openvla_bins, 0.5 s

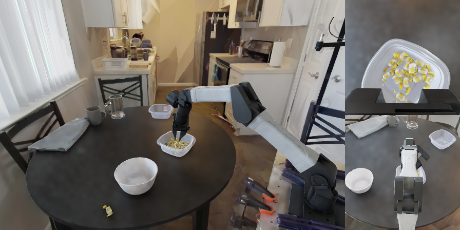R 25 118 916, -14 69 71, 99 16 4, 18. Camera 560, 0 -91 -41

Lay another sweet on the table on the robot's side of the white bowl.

129 136 131 126 129 127 64
